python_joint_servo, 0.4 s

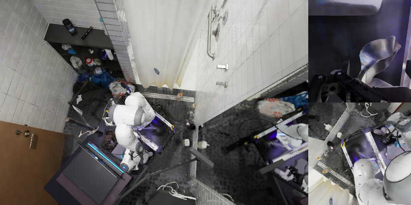R joints -17 -13 -137 -150 7 138 -68, -275 -187 478, 41 -1 -91, 91 -3 41, 84. Camera -202 -278 2084, 21 17 -96, 63 -78 0
arm.servo_j([-0.290, -0.227, -2.397, -2.618, 0.119, 2.407, -1.184])
arm.gripper.move(0.084)

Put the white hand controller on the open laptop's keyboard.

arm.servo_j([-0.290, -0.228, -2.396, -2.612, 0.118, 2.403, -1.183])
